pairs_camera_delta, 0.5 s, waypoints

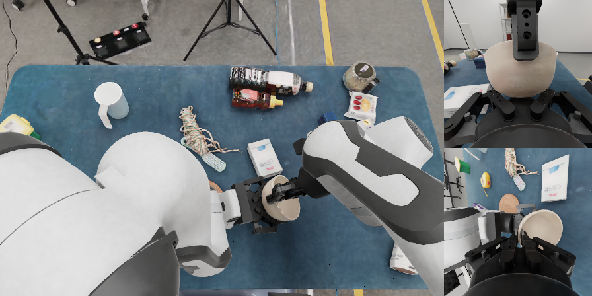R 125 118 692, -56 43 71, 79 3 61, 6. L 158 144 786, 93 -7 37, 21 91 -36, 85. Camera 844, 1 -36 -93

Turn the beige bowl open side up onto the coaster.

R: position x=-14 y=-3 z=-18 rotation rx=+3.6 ry=+15.3 rz=-5.0 grip=-6 | L: position x=-57 y=+5 z=-22 rotation rx=-0.2 ry=+0.2 rz=+0.3 grip=+1
